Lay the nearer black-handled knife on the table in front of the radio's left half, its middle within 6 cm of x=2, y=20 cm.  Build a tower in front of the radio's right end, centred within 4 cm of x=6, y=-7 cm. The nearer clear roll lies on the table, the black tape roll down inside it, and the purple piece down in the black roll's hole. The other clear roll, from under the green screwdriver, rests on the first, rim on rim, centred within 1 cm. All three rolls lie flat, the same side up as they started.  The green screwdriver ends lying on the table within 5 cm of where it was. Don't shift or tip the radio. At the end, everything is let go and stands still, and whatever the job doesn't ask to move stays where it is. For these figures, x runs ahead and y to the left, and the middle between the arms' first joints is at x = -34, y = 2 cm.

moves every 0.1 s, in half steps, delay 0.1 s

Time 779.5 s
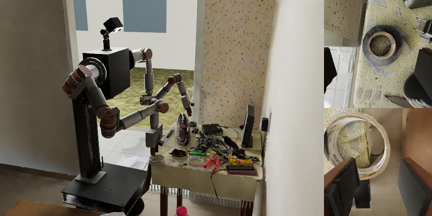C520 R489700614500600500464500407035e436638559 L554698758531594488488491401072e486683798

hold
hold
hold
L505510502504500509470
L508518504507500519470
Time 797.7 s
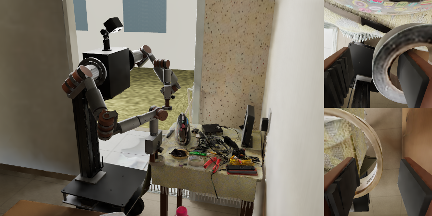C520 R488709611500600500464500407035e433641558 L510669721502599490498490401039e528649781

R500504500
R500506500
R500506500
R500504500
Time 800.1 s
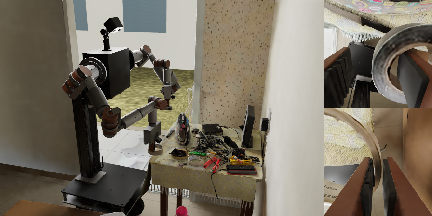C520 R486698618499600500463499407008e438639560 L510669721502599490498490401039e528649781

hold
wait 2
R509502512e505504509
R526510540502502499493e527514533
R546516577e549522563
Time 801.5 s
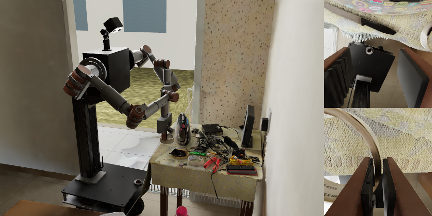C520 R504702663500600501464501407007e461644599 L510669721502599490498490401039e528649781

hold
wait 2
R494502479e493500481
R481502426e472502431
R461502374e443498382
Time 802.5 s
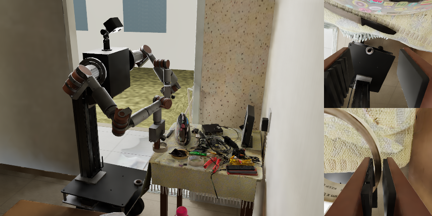C520 R491701630500600500463500407007e447642571 L510669721502599490498490401039e528649781

R497500493
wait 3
L499500498e500502500
L501504497500504500500e497502499
L500506496502508499500e495504498
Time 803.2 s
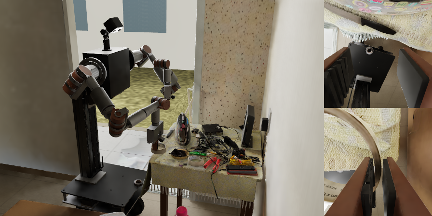C520 R490701628500600500463500407007e444641568 L510669721502599490498490401039e528649781

L500510494503512497500e493504494
L498514490503516497500e491504493
L498516490503520497500e490506491
L498516488505524496500e488506490
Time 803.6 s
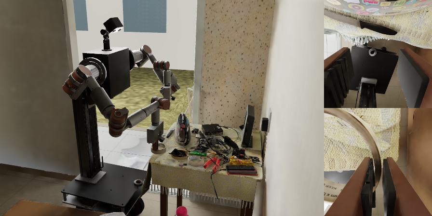C520 R490701628500600500463500407007e444641568 L511672719503600492488492401039e527650780

L497520486505526496500e485506489
L499522485505528496500e485508489
L499524485507530495500e482508485
L497526486509534495500e481508484
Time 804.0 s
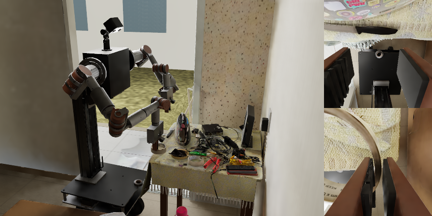C520 R490701628500600500463500407007e444641568 L511676716505600495467497406039e524651778

L497528486511536496500e479508484
L496528484509538496500e478508482
L494528485509540495500e477510485
L495530487511540494500e477508483
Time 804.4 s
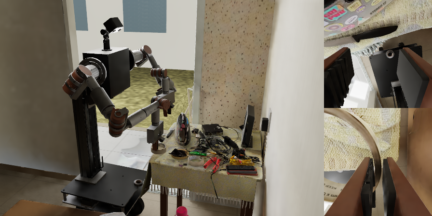C520 R490701628500600500463500407007e444641568 L510682713508600500441505420039e519653775

L495528487513542495500e477506483
L495528487513542495500e476506481
L495528487513542495500e475508484
L496528489514542497500e475508484
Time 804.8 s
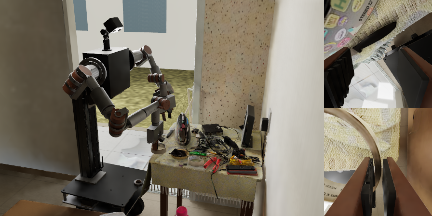C520 R490701628500600500463500407007e444641568 L510688711513599505420513441039e515654771

L494526489514542497500e475506486
L495524491514542497500e475506486
L495522491514542497500e475506486
L495522491516540498500e475504486
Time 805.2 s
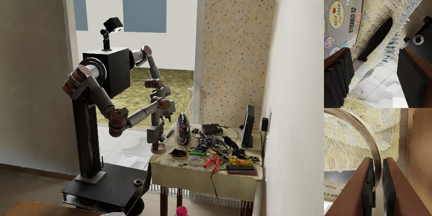C520 R490701628500600500463500407007e444641568 L509694708519598511405521477039e509656768

L495520491516538498500e477502485
L495518493514536497500e479504489
L496516495515534499500e479504491
L494514496513532500500e481502490
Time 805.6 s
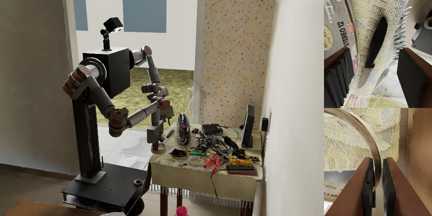C520 R490701628500600500463500407007e444641568 L508698707524596517403523508039e504657765

L496512495513528500500e484502491
L496510495513526500500e483500489
L496508495510522498500e486502492
L497508497508518499500e490502495
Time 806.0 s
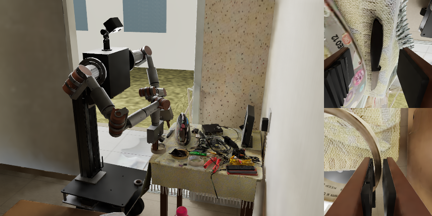C520 R490701628500600500463500407007e444641568 L507701706529594520407522531039e501657763

L497506499506516500500e492502496
L499504498504510500500e492500496
L499502498503506501500e495500498
Le497500499
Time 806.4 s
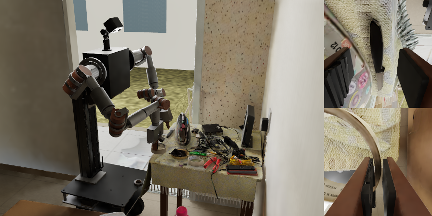C520 R490701628500600500463500407007e444641568 L507702705531593521411521541039e499657762

hold
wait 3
L503508501
L506518504
L507520506
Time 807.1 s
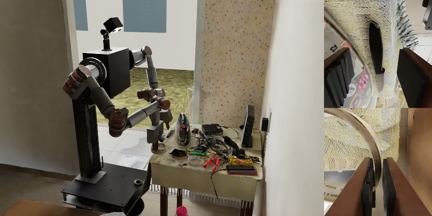C520 R490701628500600500463500407007e444641568 L507703705531593520412520542039e499658762

L504512505
L503510503
L505512502503500501500e488510502
L506514504e486512503
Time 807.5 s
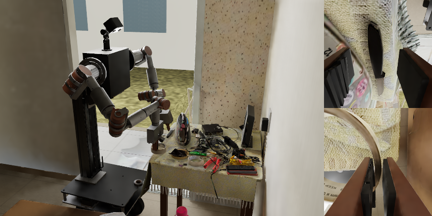C520 R490701628500600500463500407007e444641568 L508706706531593520411520542039e499659764

L501514504
L503510503
L503508503
L503508503
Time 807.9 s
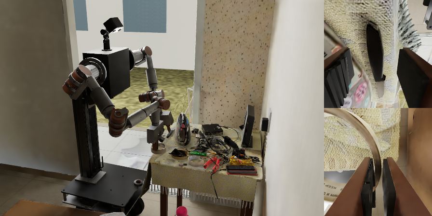C520 R490701628500600500463500407007e444641568 L509708706530593521411519542039e497660764

L503508503
L503508501
L503508501e486510503
L501506502e484510504
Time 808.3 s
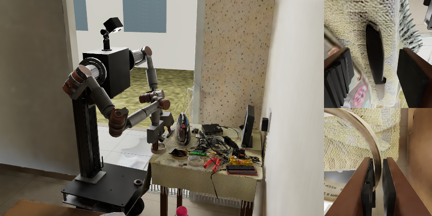C520 R490701628500600500463500407007e444641568 L510710707531593521411520542039e497661765

L499506503
L501504502
L503504501
L503504501
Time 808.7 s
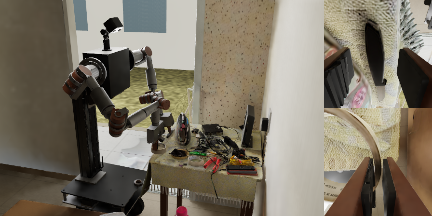C520 R490701628500600500463500407007e444641568 L510711707530593521411519542039e496662766

L501504502
L501504502
L503504503
L503504501
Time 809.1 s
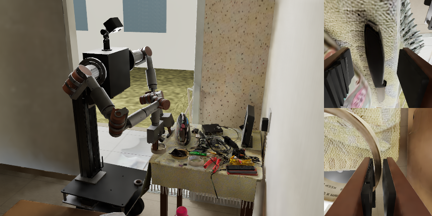C520 R490701628500600500463500407007e444641568 L510712707530593521411519542039e496663766

L503504501e490506502
L503504501e488508502
L499506503
L501504502
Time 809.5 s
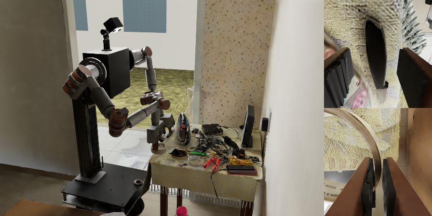C520 R490701628500600500463500407007e444641568 L511713708531593522411519542039e495664767

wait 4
L500502500
hold
L500502500
L500504500
L500504500
L500504500
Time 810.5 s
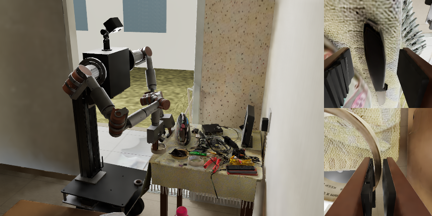C520 R490701628500600500463500407007e444641568 L511714708530593521411519542039e495664767

hold
L500504500
L500504500
L500504500
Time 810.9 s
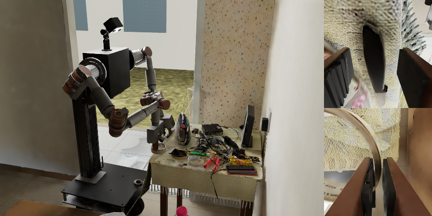C520 R490701628500600500463500407007e444641568 L511714708530593521411519542039e495664767

hold
L500504500
hold
L500504500
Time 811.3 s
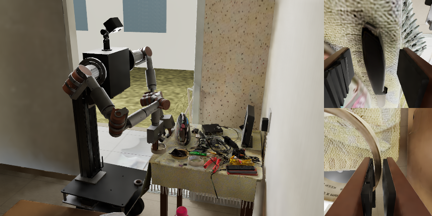C520 R490701628500600500463500407007e444641568 L511715708530593521411519542039e494664767

Le490506502
hold
L500500500
L500498500
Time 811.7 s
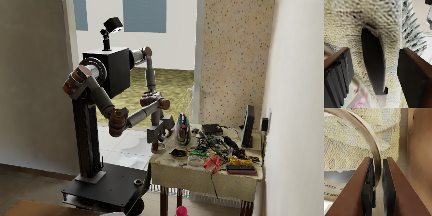C520 R490701628500600500463500407007e444641568 L511715708530593521412519543039e493664767

L498498501
hold
L500500500500500500461
L500502500500500500461
L500502500500500500481
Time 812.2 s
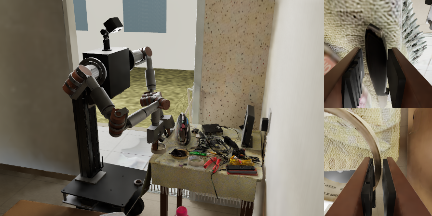C520 R490701628500600500463500407007e444641568 L511715708530593521412519543020e493664767

L500502500500500500481
L500502500500500500481
hold
L498486501
L494472502
L492470501
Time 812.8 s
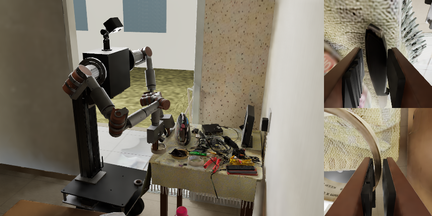C520 R490701628500600500463500407007e444641568 L511714708530593521412519543020e493664767

L494470502
L497482499
L499496498
hold
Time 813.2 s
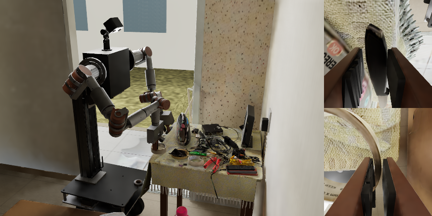C520 R490701628500600500463500407007e444641568 L510709708531593521412519543020e493664766

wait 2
L489498504
L478496508
L474496510
L476496509
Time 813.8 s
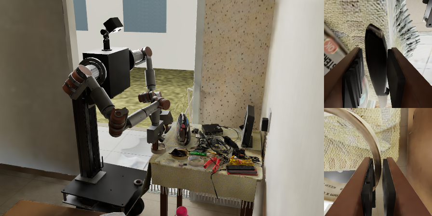C520 R490701628500600500463500407007e444641568 L507708710531593522412519543020e492664767

L475496507
L479496506
L479498508499502503490
L476500509498502505490
